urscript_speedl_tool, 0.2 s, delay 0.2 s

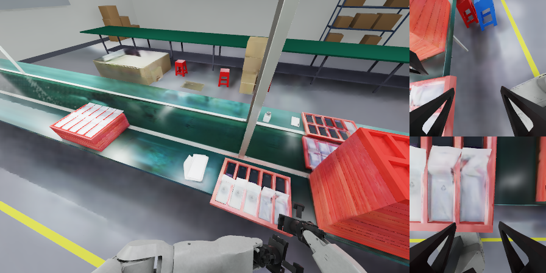R 417 799 163, 14 91 38, 94 -1 -33, 82. L 358 823 39, 75 67 -1, -38 41 -83, 89. Base. Camera 881, 0 72 69, 100 0 0

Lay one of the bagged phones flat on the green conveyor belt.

speedl(in_tool([0.000, 0.000, 0.000, 0.00, 0.00, 0.00]), a=5) # right
rq_move(24) # right
speedl(in_tool([0.000, 0.000, 0.000, 0.00, 0.00, 0.00]), a=5) # left
rq_move(3) # left
set_base([0.038, -0.032, 0.05])
